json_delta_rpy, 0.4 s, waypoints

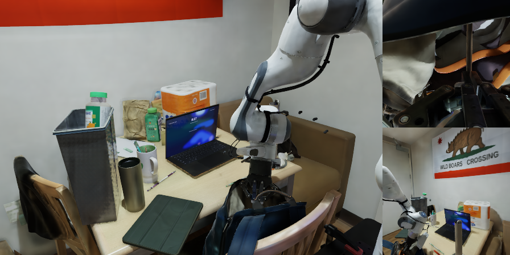R 404 -13 40, -28 37 -89, -83 -56 3, 7. Camera -93 531 621, 80 -48 -36, -53 -85 -4

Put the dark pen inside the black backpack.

{"arm": {"position": {"x": 4.7, "y": -3.0, "z": -27.0}, "rotation": {"roll": 0.7, "pitch": -1.5, "yaw": -0.8}, "grip": 0.00}}
